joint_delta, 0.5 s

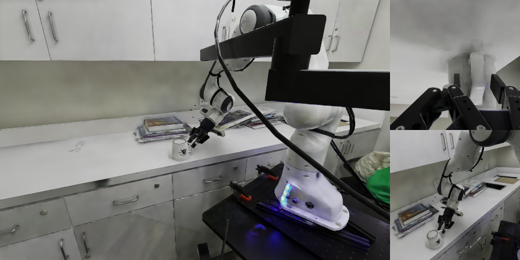R joints -4 24 -6 -129 71 125 -148, 522 70 55, 14 74 -66, -98 18 -1, 45. Camera -173 636 466, 71 -61 -34, -65 -76 0

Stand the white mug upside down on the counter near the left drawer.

R462404450484385424567499
